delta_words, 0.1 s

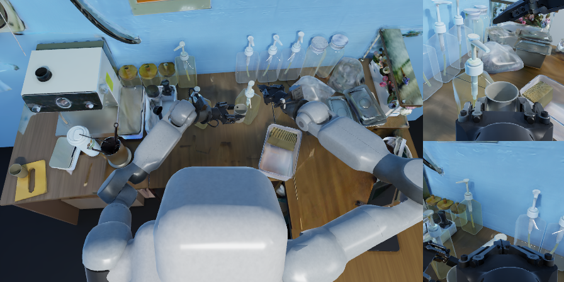R 164 978 669, -48 50 72, 84 0 55, 0. L 99 1090 615, 80 50 33, 44 -10 -89, 51. Camera 1276, -2 91 40, 100 2 0

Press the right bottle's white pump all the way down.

R left 10 down 6 away 16 tipaway 0 L right 9 up 3 away 15 tipaway 0 close 42
